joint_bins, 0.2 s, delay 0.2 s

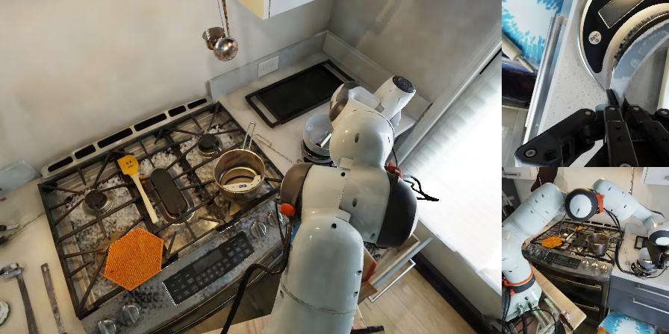R joints -29 52 -15 -72 29 124 -2, 620 -449 86, 16 12 -98, 77 61 20, 5. Camera 99 36 903, 53 -12 -84, -22 -97 0

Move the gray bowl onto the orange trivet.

128 128 128 128 128 128 128 0
